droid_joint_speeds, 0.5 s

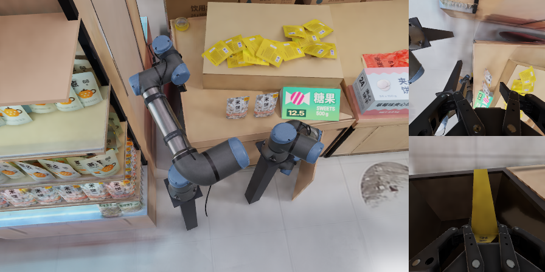R joints -142 -228 -54 36 113 149, 217 -604 209, 54 -5 -84, 27 96 11, 42. L joints -85 -69 -100 -100 77 -74, 352 112 1309, 4 -23 -97, 98 -19 9, 70. Camera -491 361 2463, 42 -18 -89, -39 -92 0

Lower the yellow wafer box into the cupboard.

[0.26, -0.23, 0.46, 0.06, -0.17, 0.18, 0.96, 0.00, 0.00, 0.00, 0.00, 0.00, 0.00, 0.20]
